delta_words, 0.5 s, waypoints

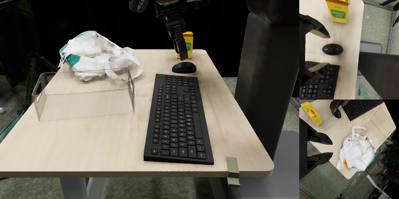R -53 188 1135, -27 91 -32, -77 0 64, 28. L 119 324 931, 26 96 2, 9 0 -100, 82. Camera 378, 0 47 88, 100 0 0

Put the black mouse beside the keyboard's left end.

R right 0 open 2 L right 5 down 35 away 4 tipaway 0 close 9
